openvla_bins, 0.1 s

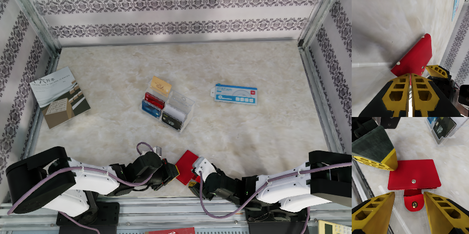R 76 209 932, -56 -9 82, 65 -67 37, 53. L 0 196 937, 72 8 69, 58 -61 -54, 0. Camera 942, -4 -49 -87

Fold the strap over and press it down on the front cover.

128 126 127 128 123 121 149 128 128 128 128 128 128 0
